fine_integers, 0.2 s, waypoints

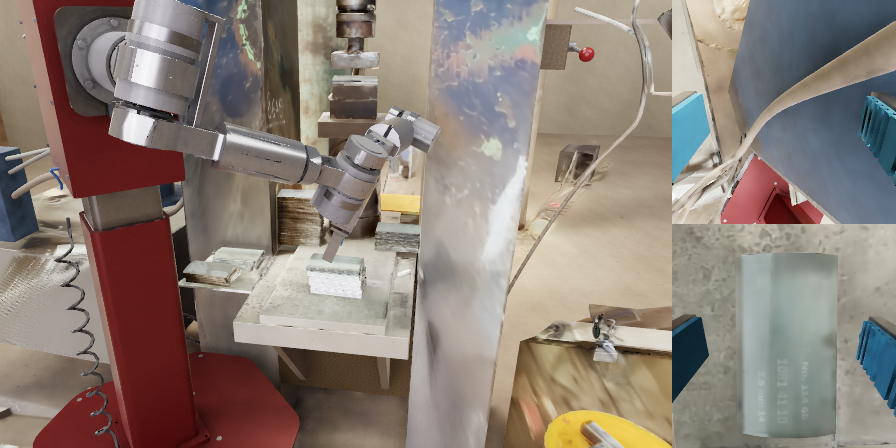R 382 -143 108, -25 29 -92, 74 67 1, 74. L 255 454 475, 55 -4 -83, 47 -81 35, 74. Camera -160 -951 550, 52 77 -37, 83 -56 0
38220,-14316,10751,-11252,-25392,-2331,7400,25482,45410,47498,26921,8426,7938,7400

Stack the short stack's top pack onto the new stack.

38453,-14321,9368,-11273,-25368,-2362,7400,25482,45410,47498,26921,8426,7938,7400
